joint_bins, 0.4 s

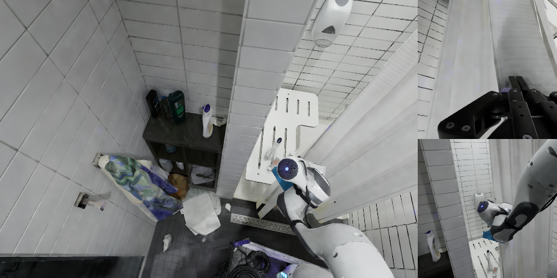R joints -7 -25 31 -153 -36 138 98, 439 81 266, 41 -47 -78, 76 65 0, 5. Camera -13 416 1217, 44 13 -89, 29 -96 1

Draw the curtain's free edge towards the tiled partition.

127 161 179 170 133 88 166 0
